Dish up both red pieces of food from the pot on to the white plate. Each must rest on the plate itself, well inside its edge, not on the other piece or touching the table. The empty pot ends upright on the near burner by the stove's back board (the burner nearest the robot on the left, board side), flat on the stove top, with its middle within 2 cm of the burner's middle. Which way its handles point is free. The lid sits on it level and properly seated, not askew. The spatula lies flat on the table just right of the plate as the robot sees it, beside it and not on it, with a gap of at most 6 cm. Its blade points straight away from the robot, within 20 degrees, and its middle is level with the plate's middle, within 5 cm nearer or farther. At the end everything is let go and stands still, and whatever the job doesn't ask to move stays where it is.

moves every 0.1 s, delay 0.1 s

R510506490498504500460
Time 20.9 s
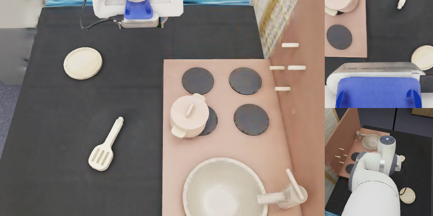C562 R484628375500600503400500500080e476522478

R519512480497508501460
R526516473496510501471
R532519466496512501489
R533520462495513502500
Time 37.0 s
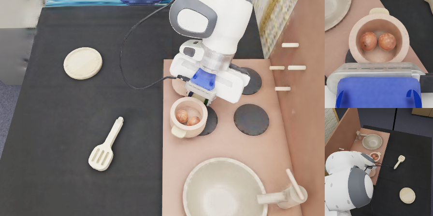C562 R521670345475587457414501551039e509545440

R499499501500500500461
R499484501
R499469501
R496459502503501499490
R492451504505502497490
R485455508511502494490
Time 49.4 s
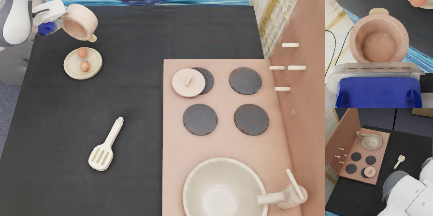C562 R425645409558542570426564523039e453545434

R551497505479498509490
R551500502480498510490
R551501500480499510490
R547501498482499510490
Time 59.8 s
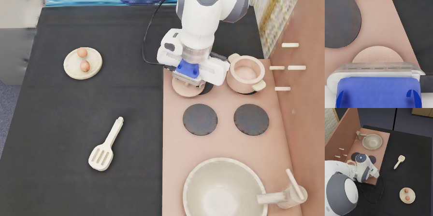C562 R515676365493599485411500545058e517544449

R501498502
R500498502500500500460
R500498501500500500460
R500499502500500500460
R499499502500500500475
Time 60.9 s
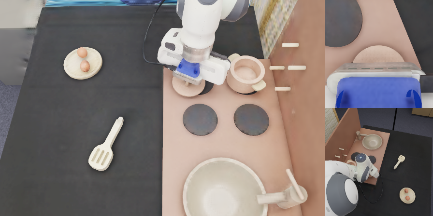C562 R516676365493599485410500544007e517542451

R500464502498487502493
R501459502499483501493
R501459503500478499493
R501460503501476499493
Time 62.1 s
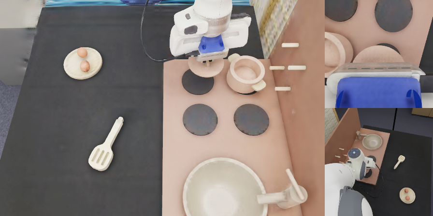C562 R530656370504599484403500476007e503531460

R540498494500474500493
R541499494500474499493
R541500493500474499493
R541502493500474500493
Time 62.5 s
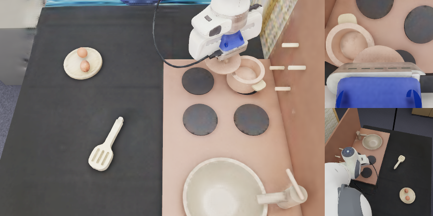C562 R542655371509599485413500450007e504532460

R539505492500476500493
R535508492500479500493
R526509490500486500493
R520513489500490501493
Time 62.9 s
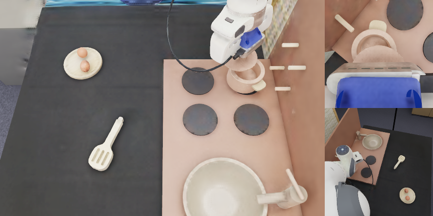C562 R552654372512598488427501432007e506533459

R517515489500492501493
R513514489500495500493
R511515488
R509515488
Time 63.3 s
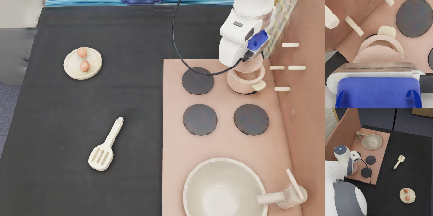C562 R555656372513599489432500427007e508534457

R508514488
R508514488
R508514487
R508514487
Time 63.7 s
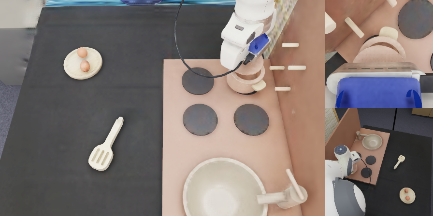C562 R555658371513599489432501427007e509535456

R508513486
R507513487
R506513489
R505511490
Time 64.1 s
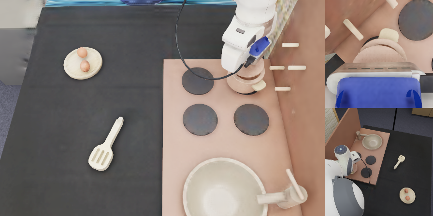C562 R556660370512599490432501427007e510536455

R505510490
R505508489
R505508489
R505508489
R505508490
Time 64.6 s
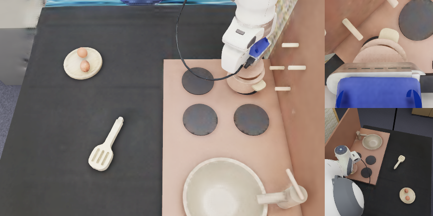C562 R556660370513599490432501427007e511537454

R504508491
R503506493
R502505496
R501505498
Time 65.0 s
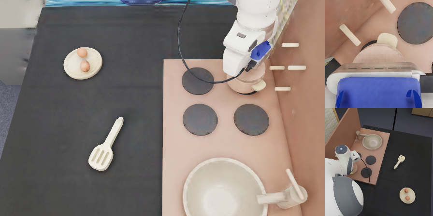C562 R557661368513598489432501427007e512538453

R500504500
R499504500
R500503500
R499501501
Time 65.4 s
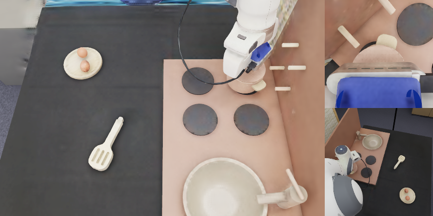C562 R557662368513598488432500427007e512539452

hold
R499501501501500501533
R499500501501500501533
R495481502501500501524
R492460503500501500505
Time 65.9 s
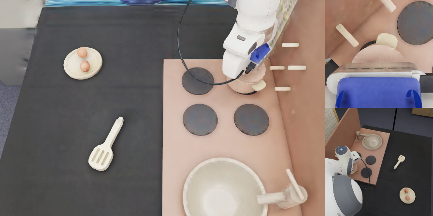C562 R557663367513599488432500427039e512538453

R480451501501505500500
R470447500502509501500
R459458499503513501500
R452471498504516501500
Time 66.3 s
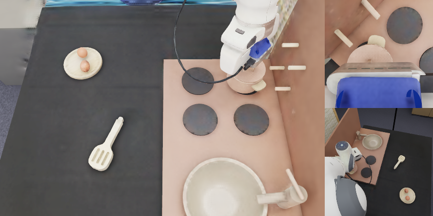C562 R551652363512598487427499431039e507535455

R452483499504516501500
R452491497504517502500
R453494495504517502500
R453495494504517502500
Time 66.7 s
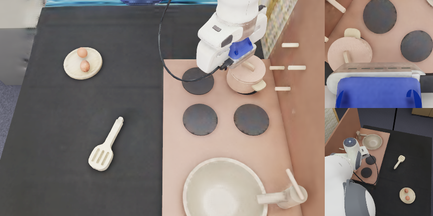C562 R537650359509599488417500444039e503533455

R453497492504517501500
R453500491504517501500
R454503491504518501500
R456508490504518501500
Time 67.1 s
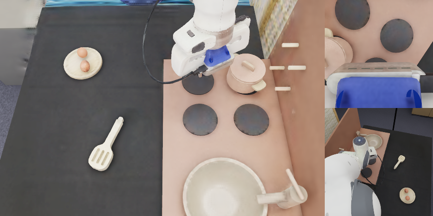C562 R523650355506599489409500458039e500533453

R458511489504518501500
R459513487504518500500
R473508490503513500500
R473508488503513500500
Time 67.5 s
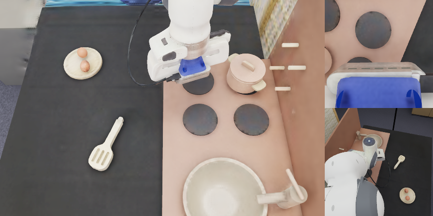C562 R510655351503599490404501473039e500535449

R471509487504514500500
R465510485504516500500
R460512482504517500500
R458513481504518500500
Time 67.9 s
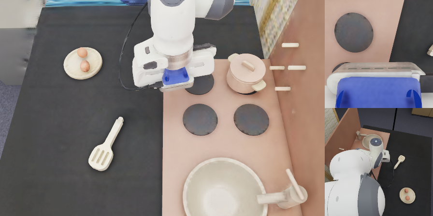C562 R500659348502600492401501486039e500538444

R459513481504518500500
R473508486503513500500
R474508486503513500500
R473508485503514499500
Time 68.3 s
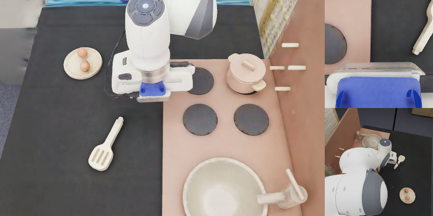C562 R488664343501600494400501499039e499542438

R467509483504517499500
R474506486503513499500
R472507485503513500500
R471508484503514500500
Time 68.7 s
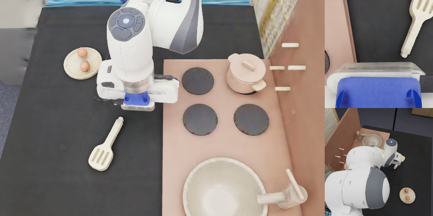C562 R479667339501600496401501512039e498546432

R469509483503515499500
R474506486503513499500
R477505487503512499500
R481503488503511500500
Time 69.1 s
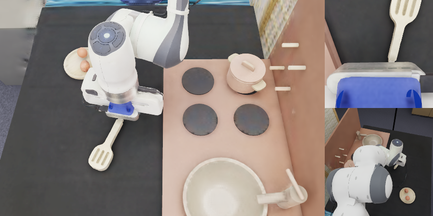C562 R470671336500600497403501524039e497551428

R485502489502510500500
R486501490502509499500
R488500491502508499500
R490498493502507499500
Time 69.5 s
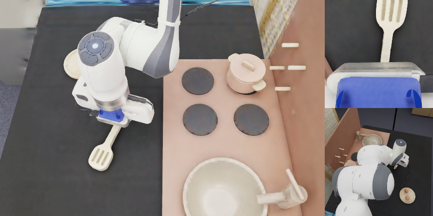C562 R465674333500600498405500531039e495554424

R492497493502506499500
R493496494502506499500
R494496495502505499500
R493496495501505500500
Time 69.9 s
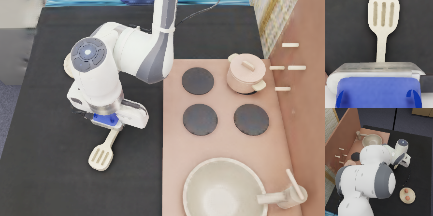C562 R462675332500600499406500534039e494556423

R496495496501505500500
R498494497501504499500
R500493498501503499500
R501493499501503499500
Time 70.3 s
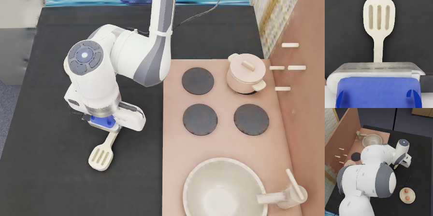C562 R461676331500600499407500536039e494557422

R501493499501503499500
R501493499501503499500
R500493499
R500494500
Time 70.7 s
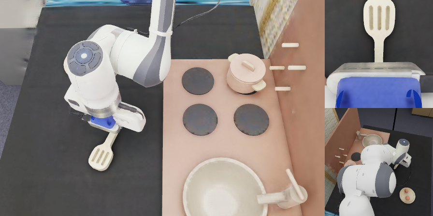C562 R461675331500600500407501538039e494557422

R500495501
R500497502
R501498502
R501498502
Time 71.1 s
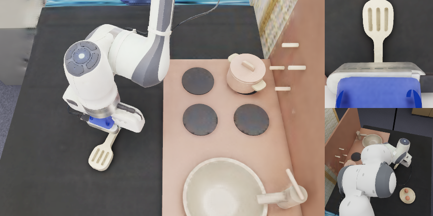C562 R461674330501600500408501538039e494557422

R501498502
R501498502
R501498502
R501499502
R501500503
R500500503
R500500503
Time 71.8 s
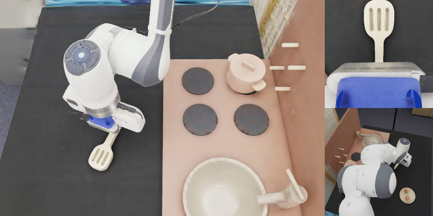C562 R461674331501600500408501538039e494557422

hold
hold
hold
hold
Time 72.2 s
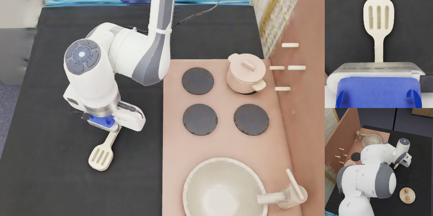C562 R461674331501600500408501539039e494556422

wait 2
R498511496
R497520493
R496524491
R496529490
R497529488
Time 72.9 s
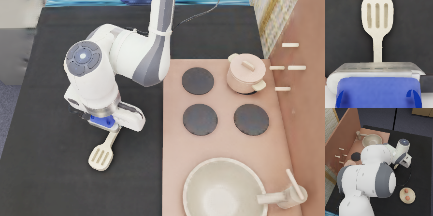C562 R461677332500600501408500538039e494558421

R497528487
R498525486
R498522486
R498520486
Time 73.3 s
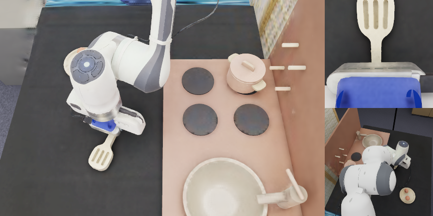C562 R460682332499600502407498538039e494561419

R499520487
R499520487
R499518488
R499516488
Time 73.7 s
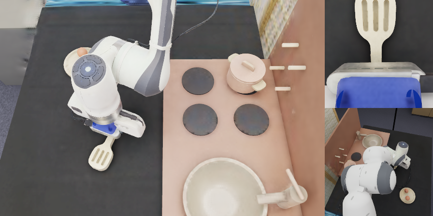C562 R460684331499600502408498538039e494563418

R499513489
R499511489
R500510489
R500510489
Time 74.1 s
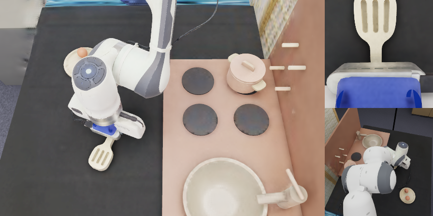C562 R460685330499600502408499539039e493564417

R499510491
R498508494
R499505497
hold
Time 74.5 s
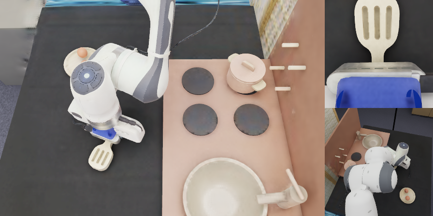C562 R459688328501600500408500539039e493566416

R501498500
R502497501
R501497501
R501498502
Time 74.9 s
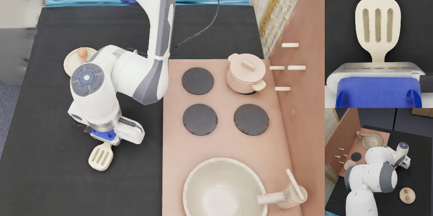C562 R460688328501600500408501538039e492567415

R501498502
R501498502
R501498502
R501498502
R501498502
R501498502
R501498502
R501498502
R500499503
R500499503
R500500503
hold
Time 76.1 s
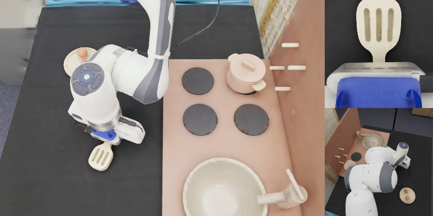C562 R460688328501600500408501538039e493566416

hold
hold
hold
hold
R499500499500500500461
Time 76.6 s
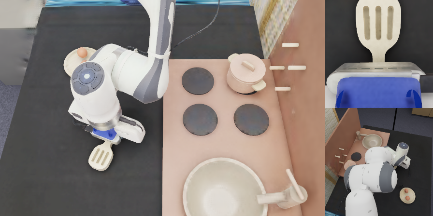C562 R460688328501600500408501538039e493566416

R499500499500500500461
R499500499500500500476
R499500499500500500482
R499500499500500500482
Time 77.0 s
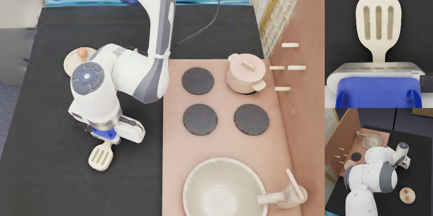C562 R460688328501600500408501538019e492565416

R499500499500500500482
R498477501500497500490
R497454502500495500490
R490443512501493500490
R485441523501492500490
R479457535502492499490
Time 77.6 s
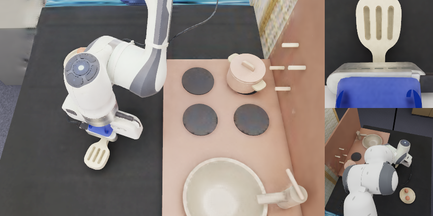C562 R457675328500600499406500533019e491559420

R474475543502493499490
R472488547502494500490
R471495546501494500490
R470497543500494501490
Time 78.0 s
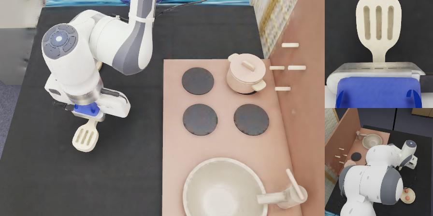C562 R449670340501600501404501528019e488550426

R470496541499494501490
R476495532499495501490
R476494531499496500490
R475493531499495500490
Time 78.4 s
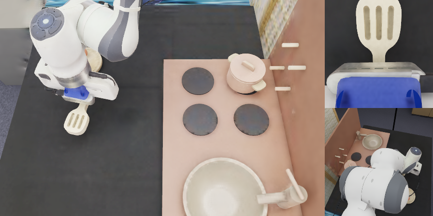C562 R441670351501600502403501523019e484545430

R471494534499495501490
R475494528499496501490
R474494529498496501490
R473494530498495501490
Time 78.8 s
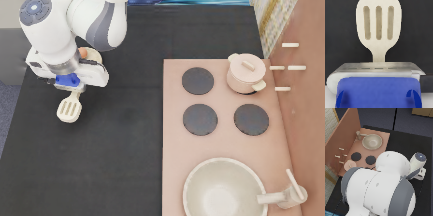C562 R433670361501600502402501520019e480542433

R470494534498494501490
R475494528499496500490
R474493528498496500490
R472493529498495501490
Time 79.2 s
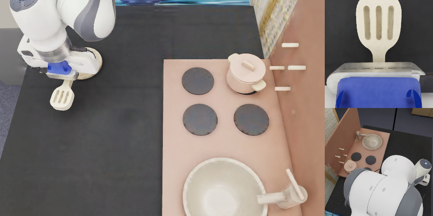C562 R426670371502600502401501516019e476539436

R469493532498495501490
R474494527498496501490
R473493528498496501490
R472493529498495501490
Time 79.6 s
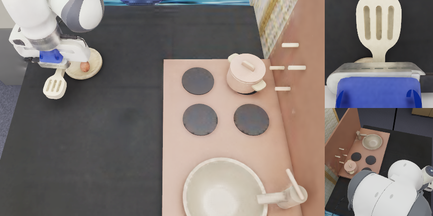C562 R418670380502600502401501512019e472537439

R468493532498495501490
R473493526498496501490
R472495527498496501490
R471497528498495502490
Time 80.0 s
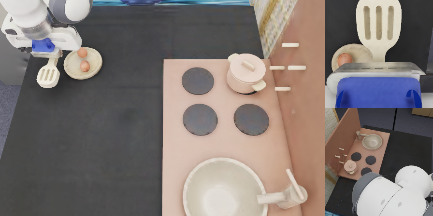C562 R410670390502600502400502508019e468535442

R470499529499495502490
R470510528499496502490
R473517524499496501490
R480517515498497501490
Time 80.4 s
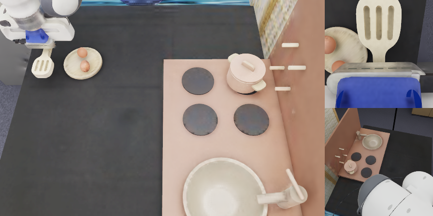C562 R403672400502600502400502503019e464535443

R486523506
R490526499
R492527495
R492525494
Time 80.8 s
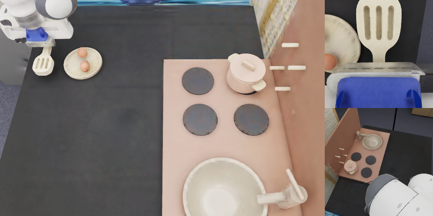C562 R402678403503600501400503501019e461537441

R490519493
R489516492
R488514492
R489514492
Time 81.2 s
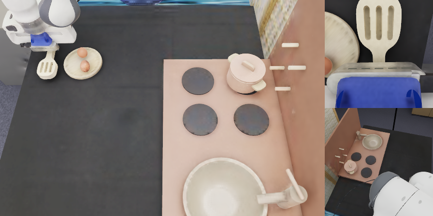C562 R402682403502600501400502501019e459540438

R489514493
R490512493
R490512493
R490511493
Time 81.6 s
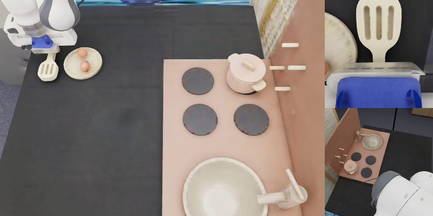C562 R402685403502600501400502501019e458542436

R490509493
R490508493
R490506493
R491505493
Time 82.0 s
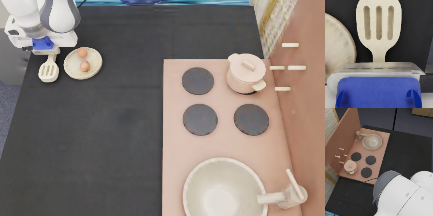C562 R402686403502600501400502501019e457543435

R491505493
R491505494
R492505495
R494504497
